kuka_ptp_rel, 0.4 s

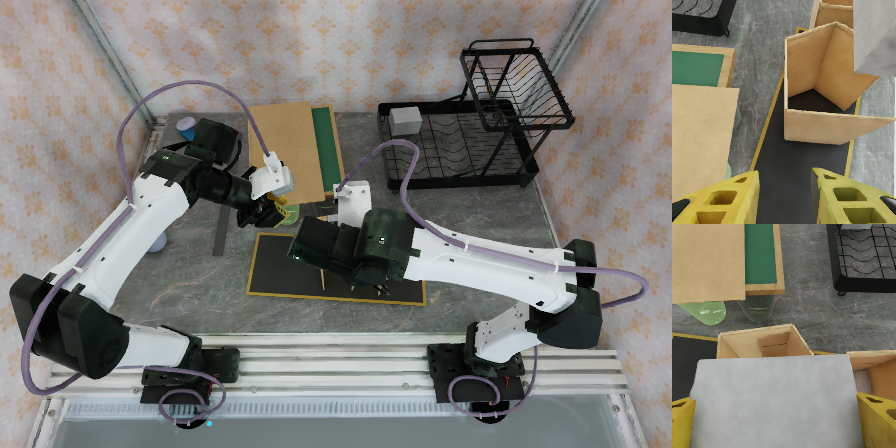R joints 73 87 86 -71 44 63, 198 -36 258, 71 2 -70, 5 -100 2, 79. L joints -19 80 73 -55 37 48, 262 95 230, 12 -69 -71, -98 -19 2, 30. Camera -131 -2 854, 49 -1 -87, -2 -100 0

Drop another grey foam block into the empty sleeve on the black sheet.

R: PTP_REL {A1 -3.59, A2 1.11, A3 0.21, A4 4.00, A5 -1.65, A6 -5.13}
R: GRIP(75.9)
L: GRIP(30.8)
